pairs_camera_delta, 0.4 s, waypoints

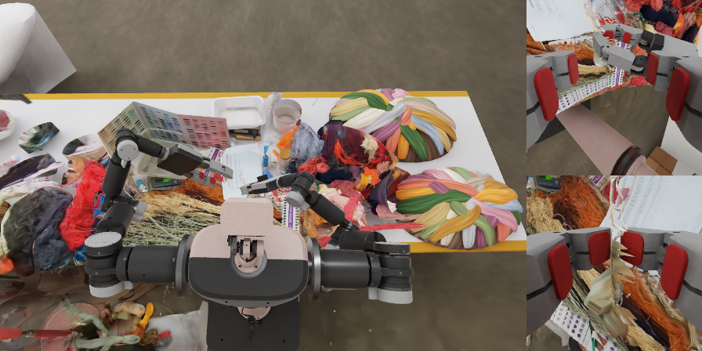R -80 60 1458, -57 12 81, 78 -24 58, 7. L -170 13 1298, 69 34 64, 72 -30 -62, 91. Camera 1473, 1 -46 -89

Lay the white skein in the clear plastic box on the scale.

R: position x=-8 y=-10 z=-14 rotation rx=-8.8 ry=-1.8 rz=+4.8 | L: position x=+9 y=+4 z=+7 rotation rx=+0.0 ry=+0.1 rz=-0.3 grip=+1
